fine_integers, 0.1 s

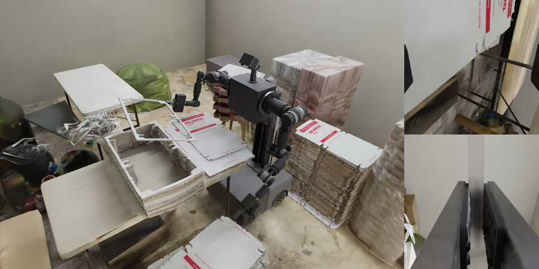R 397 -567 166, 96 -8 28, -28 0 96, 6. L 507 500 -121, 85 0 -52, 52 9 85, 71. Camera 1260 1238 1198, -46 -68 -56, -83 56 0
39740,-56686,16646,10372,9410,12798,602,50654,50021,-12129,15146,16644,8447,7050

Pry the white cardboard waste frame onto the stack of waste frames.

46156,-54713,18236,10496,9236,12704,0,46987,54243,-16620,14192,18247,9325,7080
